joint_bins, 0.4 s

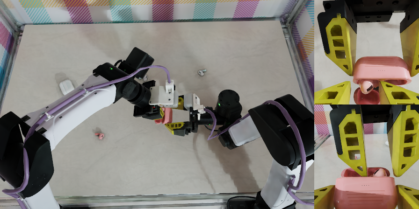R joints 20 113 31 73 -65 -7, 286 -40 102, 8 99 -8, 100 -8 -2, 60. L joints -37 109 86 -45 27 55, 305 -15 119, -1 -56 -83, -99 9 -5, 29. Camera -6 2 812, 42 -1 -91, -3 -100 -1

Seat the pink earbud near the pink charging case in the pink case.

127 129 129 128 127 128 54 140 117 129 110 132 141 77
